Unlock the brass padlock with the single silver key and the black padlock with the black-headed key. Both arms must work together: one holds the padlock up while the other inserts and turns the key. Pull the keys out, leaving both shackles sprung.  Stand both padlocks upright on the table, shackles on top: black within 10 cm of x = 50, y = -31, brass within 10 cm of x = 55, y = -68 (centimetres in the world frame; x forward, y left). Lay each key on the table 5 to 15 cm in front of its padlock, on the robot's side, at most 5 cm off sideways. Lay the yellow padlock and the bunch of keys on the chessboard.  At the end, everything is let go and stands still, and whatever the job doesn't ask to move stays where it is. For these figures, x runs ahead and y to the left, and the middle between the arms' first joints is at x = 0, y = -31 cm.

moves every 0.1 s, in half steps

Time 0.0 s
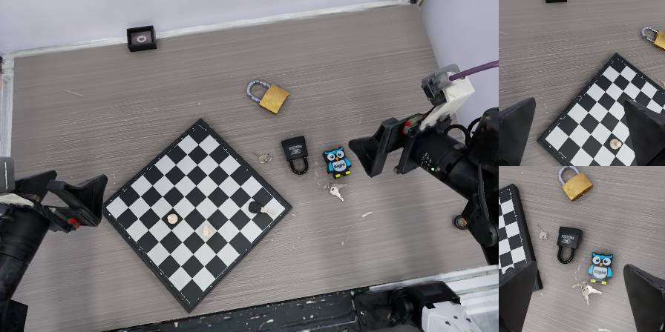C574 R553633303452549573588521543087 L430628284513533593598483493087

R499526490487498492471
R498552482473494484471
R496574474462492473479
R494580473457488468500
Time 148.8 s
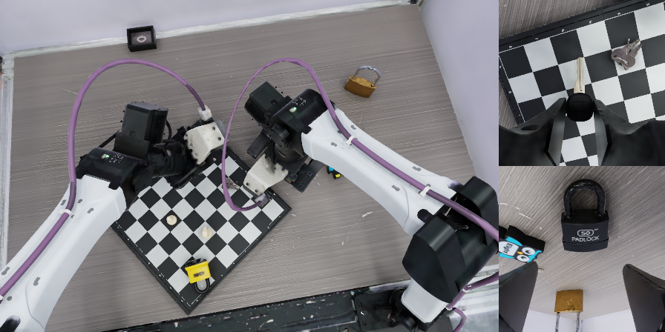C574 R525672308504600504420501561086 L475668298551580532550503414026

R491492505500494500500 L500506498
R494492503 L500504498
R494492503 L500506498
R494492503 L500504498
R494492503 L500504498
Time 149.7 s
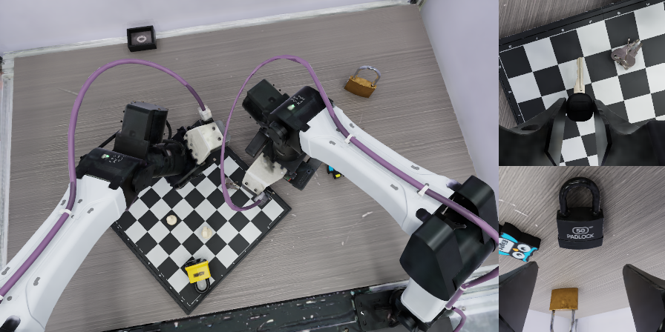C574 R524671309504600504419501559086 L475668298551580532550503414026

L500504498
L500504498
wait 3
R500524500
R500544500
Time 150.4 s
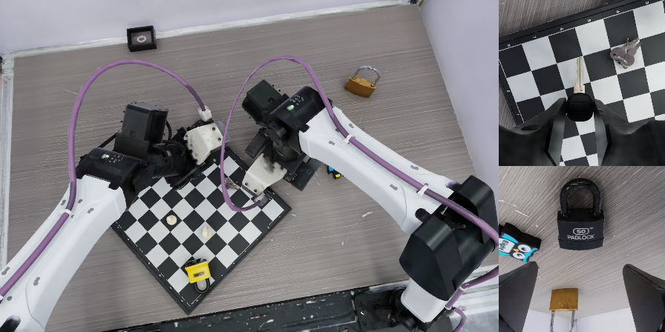C574 R524672309504600504419501558086 L475668297550581531550502414026

R500560498
R501566496
R500558498
R498546502
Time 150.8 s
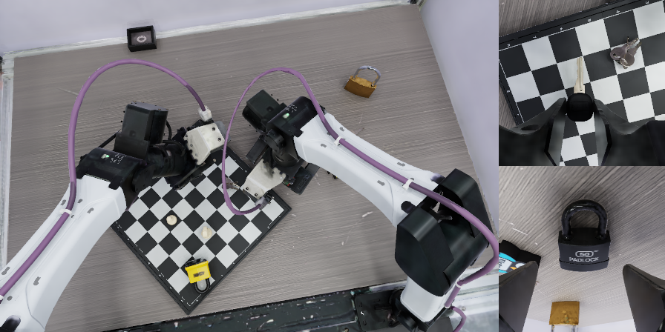C574 R524679308505600503419503558086 L475668297550581531550502414026

R498538502
R500534500
R502534498
R504532497
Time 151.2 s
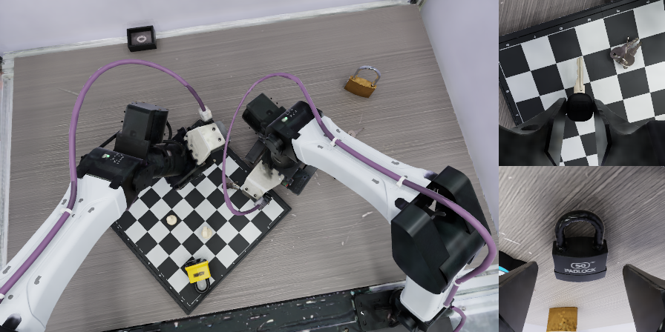C574 R524683309504600504419501558086 L475669297550581531550502413026

R504532497
R503532495
R503526495
R505522495
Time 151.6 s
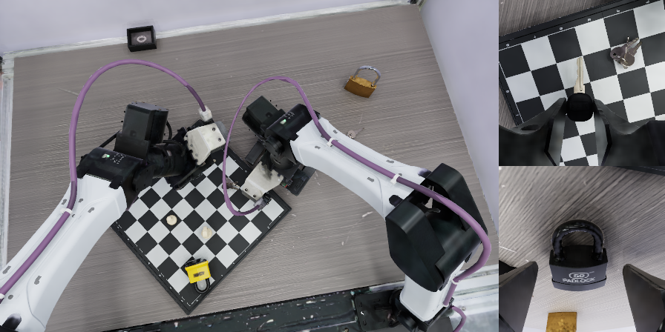C574 R524685309504600504419501558086 L475669297550581531550502413026

R505516495
R505514493
R507514493
R507514493
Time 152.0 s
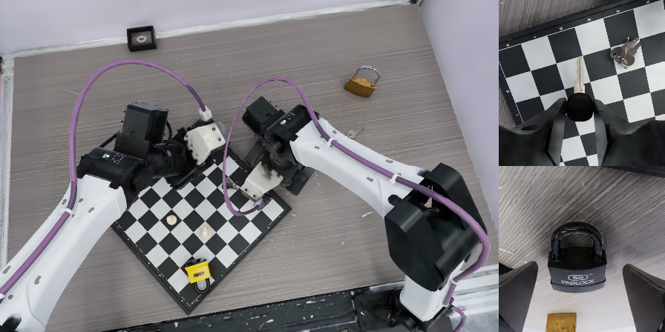C574 R524686309504600504419501558086 L475669297550581531550502413026

R507512493
R504506497
hold
hold
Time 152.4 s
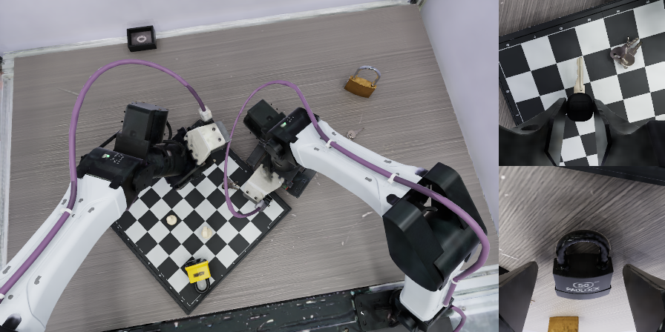C574 R524687308505600504419501558086 L475669297550581531550502413026

R500500502500502500460
R500500500500502500460
R500500500500502500460
R500498500500502500460
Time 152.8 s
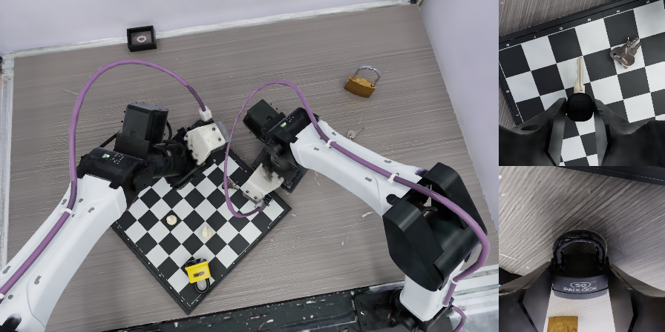C574 R524687308504600504419501558054 L475669297550581531550502413026

R502500500500502500460
R500500500500502500460
hold
hold
hold
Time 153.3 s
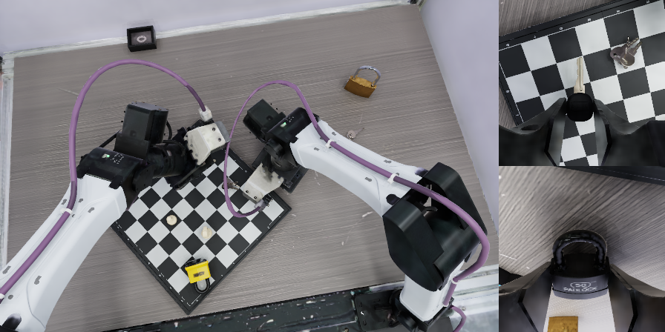C574 R524687308504600504419501559054 L475669297550581531550502413026

hold
R500482500500506500490
R498464500500512500490
R502458502502528502490
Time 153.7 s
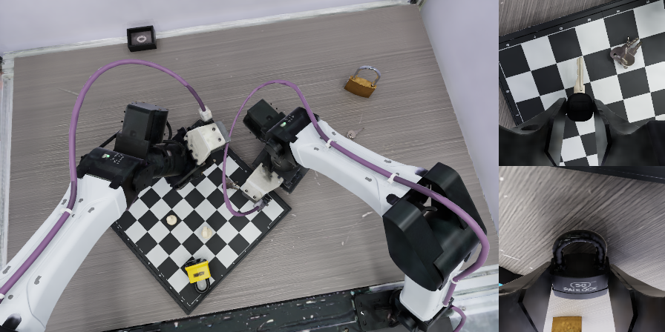C574 R524686308505600503421502562054 L475669297550581531550502413026

R505454505505542505490
R505454507507552507490
R511456507507556507490
R512452510507560509490
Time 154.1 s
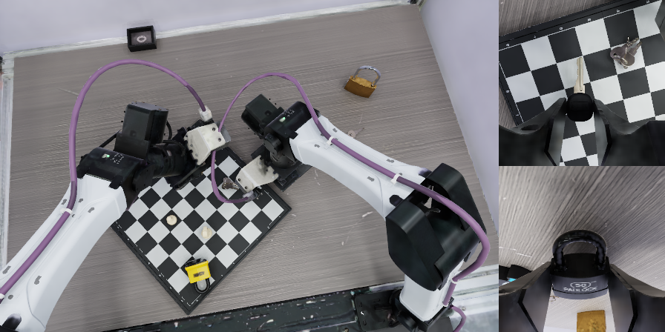C574 R525683307505600503436500577054 L475669297550581531550502413026

R512452512507560509490
R514452512508562511490
R516452512508564511490
R516454512507564509490
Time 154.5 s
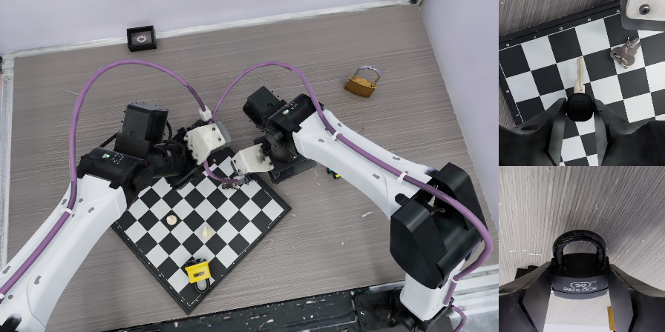C574 R527681308503600504460498592054 L475669297550581531550502413026

R514450510507564509490
R510448513508562511490
R510452511508562511490
R509454509506562511490
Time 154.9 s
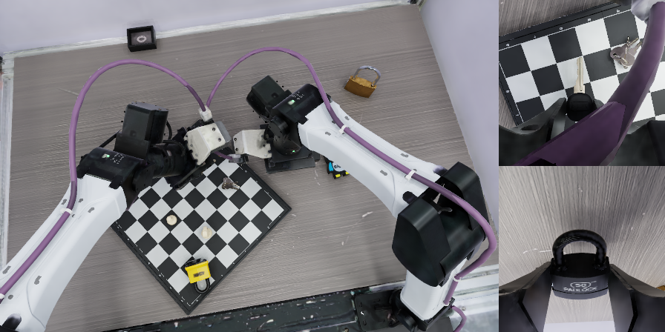C574 R528677308502600505488495599054 L475669297550581531550502413026

R507452507506564511490
R501452508508564511490
R499452508508564511490
R497456506506562511490
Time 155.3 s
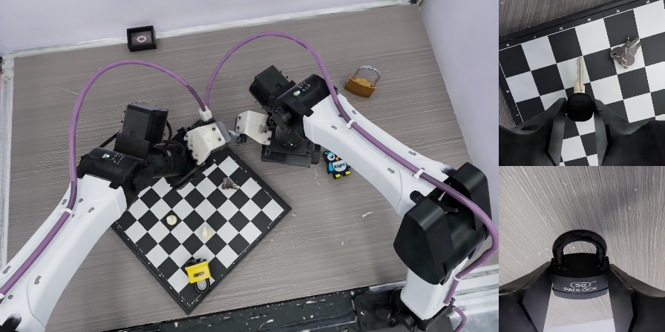C574 R528673309500600507517494598054 L475669297550581531550502413026

R497456506505562509490
R497458506503564510490
R497460506503564510490
R497462505503564510490
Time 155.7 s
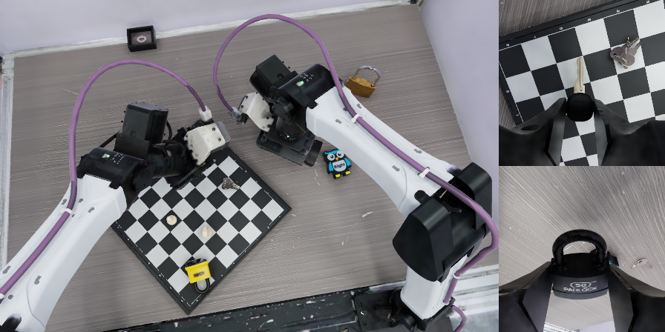C574 R527670308499600507544494590054 L475669297550581531550502413026

R496464503504564512490
R494462503504564512490
R493462505504562512490
R491460507504562514490
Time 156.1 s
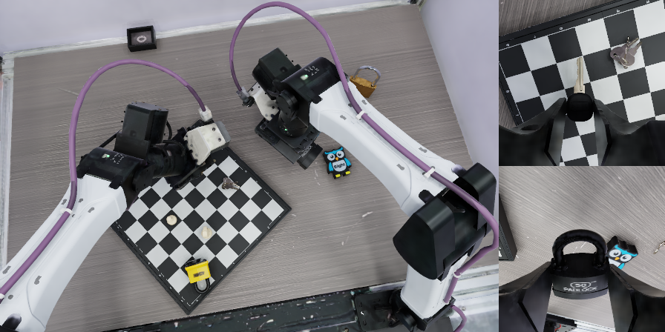C574 R527667308498600508568495574054 L475669297550581531550502413026

R491460507504562514490
R491464505502564514490
R491462505502564514490
R487462506504564514490
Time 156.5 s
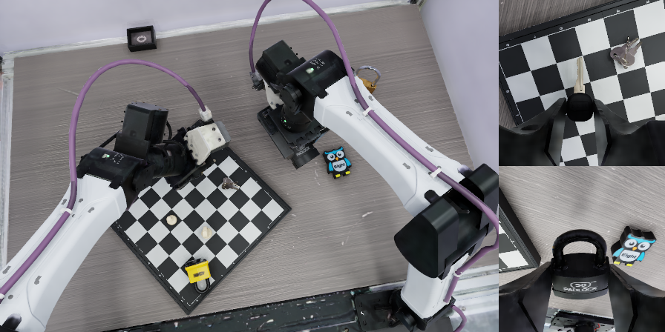C574 R525665307497600509586498551054 L475669297550581531550502413026

R485462506504564514490
R483464506504564514490
R479462507504562514490
R473464506504562516490 L518494483508484497490
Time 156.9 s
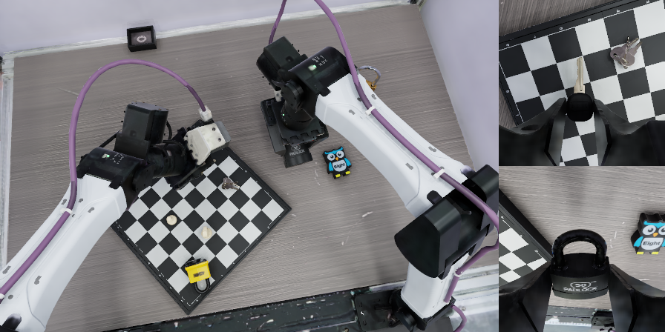C574 R523663307497599510597501525054 L475669298550581531550502414026

R466468505504562516490 L534490467515470494490
R460476504504564516490 L548482453523456493490
R458480504504564516490 L560460455533448491490
R454486502504562518490 L563442477541442488490
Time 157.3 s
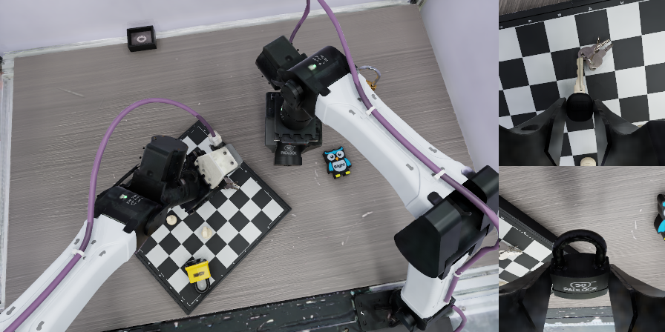C574 R519663306496599510600504495054 L481671287546579541561506421026

R452492503504562518490 L555444486542436486490
R456498504504562518490 L549452489540432486490
R460502504504562518490 L547456487539428487490
R471494506506544515490 L545454492536432485490
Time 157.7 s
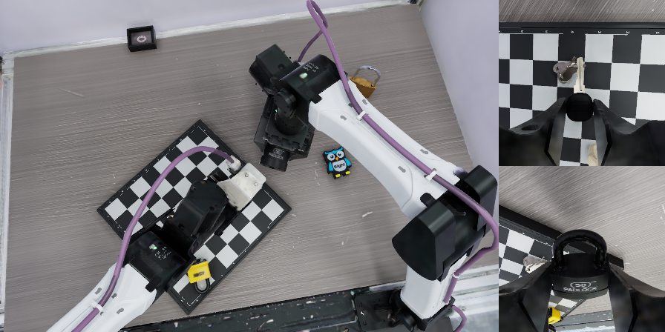C574 R515666305496599510594507467054 L492667281536570561576516437026

R477484509508528513490 L538454499534436485490
R482472513510514513490 L525456505532442485490
R486468512510506511490 L510464511527452488490
R489470510510502511490 L507470519519464489490
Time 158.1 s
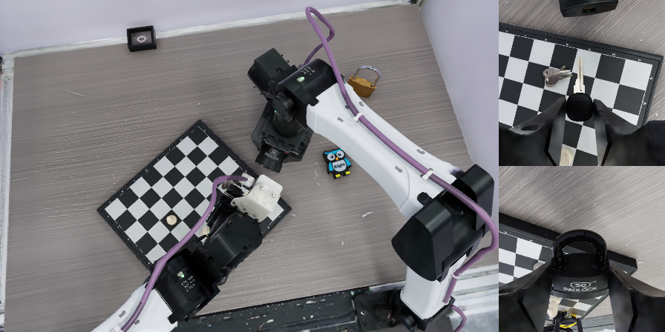C574 R514667305496599510591508459054 L497663278526562574587519454026

R491470507509500509490 L510474525515474492490
R491470507509500509490 L514476526511480492490
R493472505507500507490 L522468525511486492490
R496476503507500505490 L525464523511488492490
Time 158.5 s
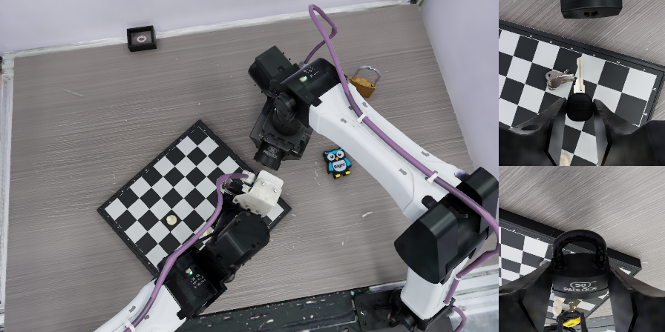C574 R513665306493599513590512459054 L498663280522561576589519459026

R498484500 L527466518511490492490
R498494500 L525472517509490495490
L518476514508490497490
R500508500 L512478512508490497490
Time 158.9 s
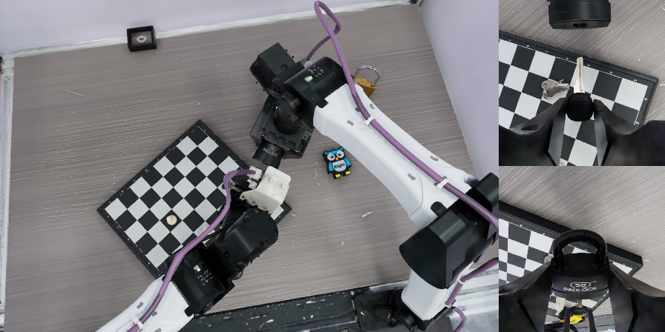C574 R512663306492599515590514459054 L501662282522560577589519459026

R500508500 L507478509508490497490
R500508500 L503480506508490497490
R500506500 L503482506508492497490
R500506500 L503482506508492497490
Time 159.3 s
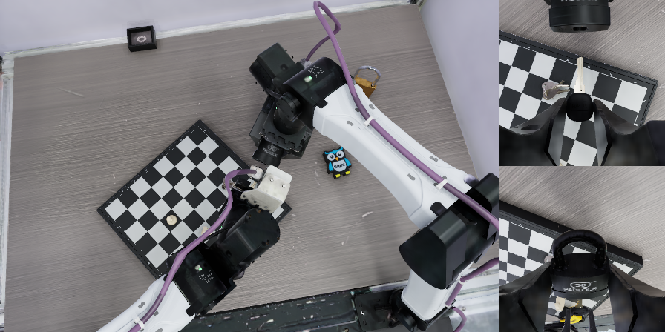C574 R512663306492599515590514459054 L501662282522559578590519461026

R500506500 L503482506506492497490
R502506500 L503484508506494497490
R502506500 L503488506
R502506500
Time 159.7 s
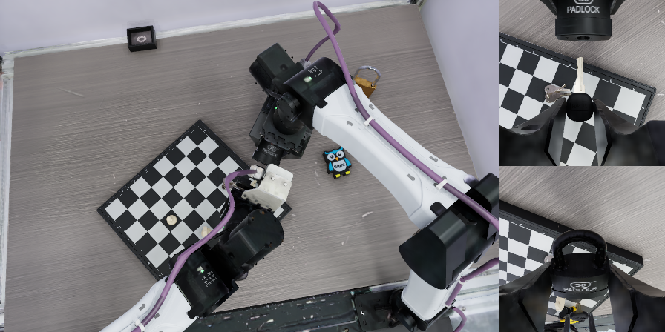C574 R512663306492599515590514459054 L502659283520557580591519464026

R502506500
R502506500
R502506502
R502506502
R502506500 L505504503
R502506500 L507506509502502500490
R502506500 L510508513
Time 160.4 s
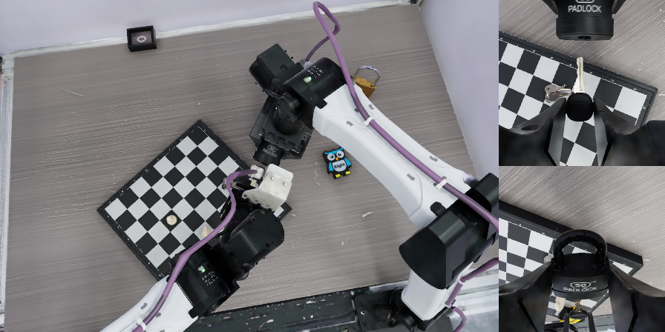C574 R512663306492599515590514459054 L502660283519557580591519464026

R500504502 L513504518506504497490
R500504502 L510498517506504497490
L510494517506504497490
L510496515506504497490
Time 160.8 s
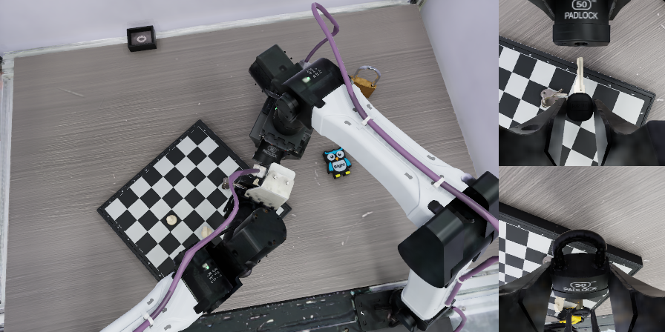C574 R512664306492599514590513459054 L503661284520556581592519464026

L508498517
L509498519
L506496515
L504492514
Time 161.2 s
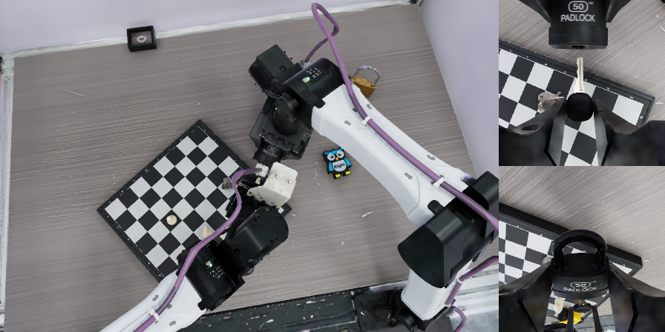C574 R512664306492599514590513459054 L504662285520555581591519464026

L502490512
L502490512
L502490512
L502492512
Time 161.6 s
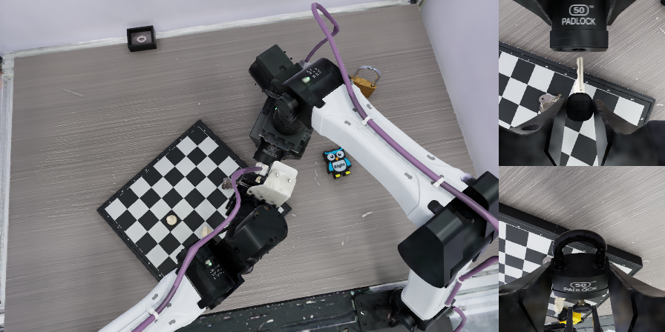C574 R512664306492599514590513459054 L504661286521555581591519464026

L503494508
L503498504
hold
hold
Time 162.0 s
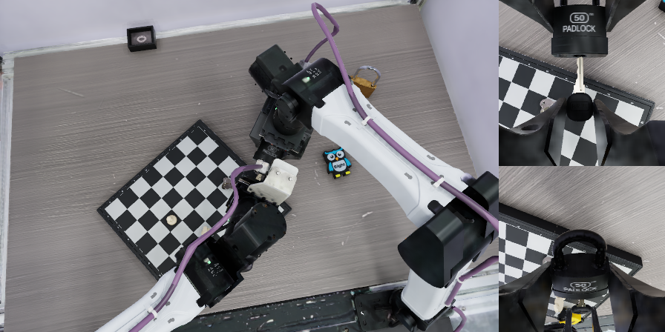C574 R512664306492599514590513459054 L505660287522554581591519463026

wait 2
L498502502
L497504506
L497504508
L499502510
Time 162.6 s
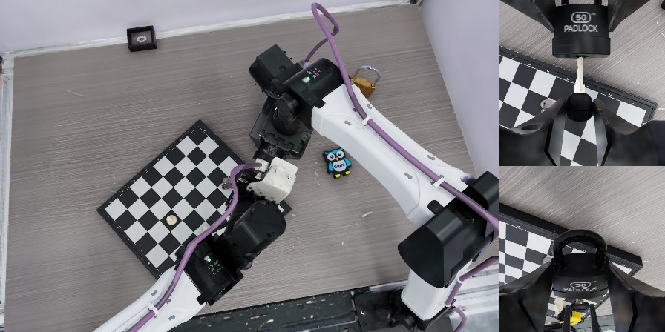C574 R512664306492599514590513459054 L504661288521554581591519463026

L503500510
L505498509
L505498507
L503500508
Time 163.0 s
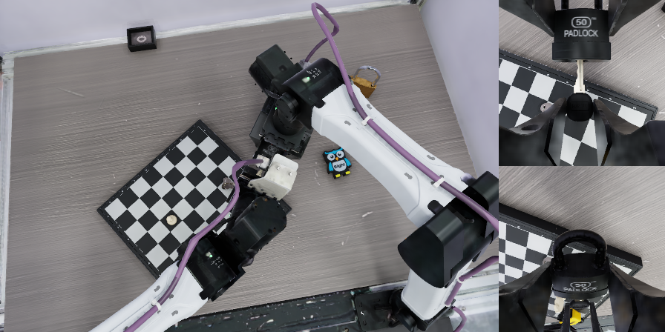C574 R512664306493599515590513459054 L505661289522554581591519463026

L503500506
L501498504
L501496504
L500494502
L500496502
L500496502
L500496502
L500496502
L500496502
L502496502
L502496502
L502496502
L502496502
L500502502500498500490
L501506504
L501506506
L501506506
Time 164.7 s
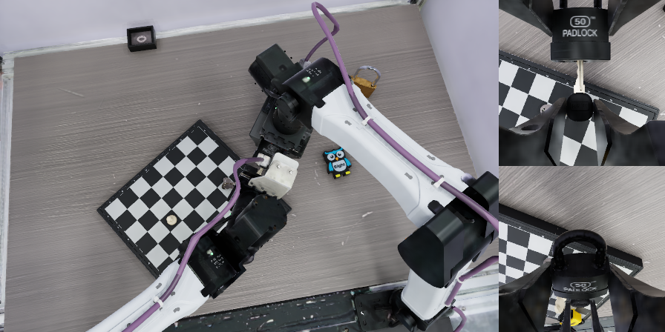C574 R512664306493599515590513459054 L505662290521555581591519463026

L501506506
L500504502
L500506500
L500506500
L500506500
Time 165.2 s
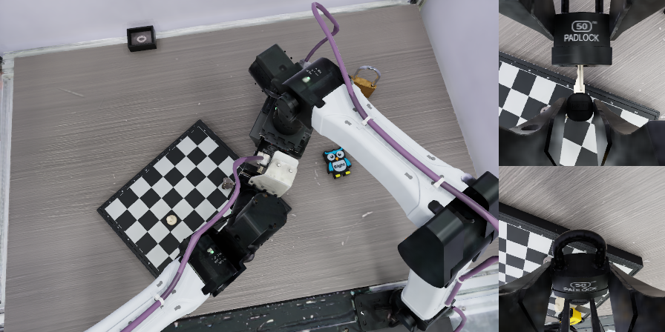C574 R512663306492599515590513459054 L505662290521554581591519463026

L500506500
L498506498
L498504498
L498504498
L498504498
L498504498
L498504498
L498504498
L498500498
L498496500502500500490
L498496500
L498496500
L498496502
L499496504
L501496508
L502498512504500499490
L504498518
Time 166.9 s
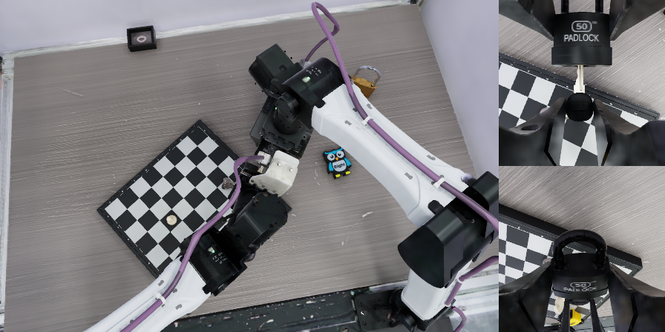C574 R513664306493599515590513459054 L505662291521554581591519463026

L507496521
L507496523
R497500492 L507494523
R497500494 L504496516
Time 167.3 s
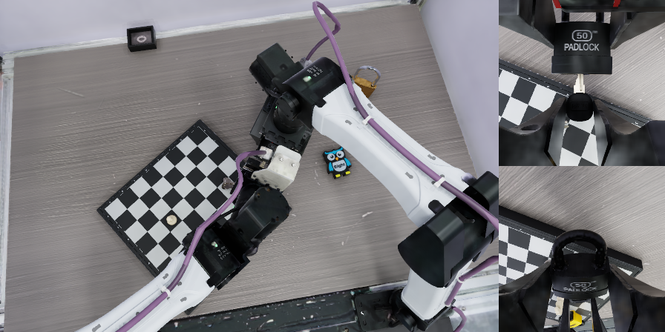C574 R513664307493598516590513459054 L506662293521553582591519464026

R499500494 L503496508
R499500492 L501496506
R499500492 L501496506
R499500494 L501498506
R499500494 L501498504
R497500494 L501496504
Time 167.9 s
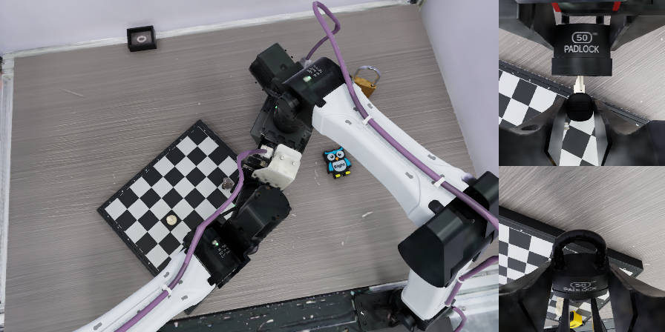C574 R513664307493598516590513459054 L506662294521553582591519464026

R497500496 L503498504
R497500496 L503498504
R499500496
hold
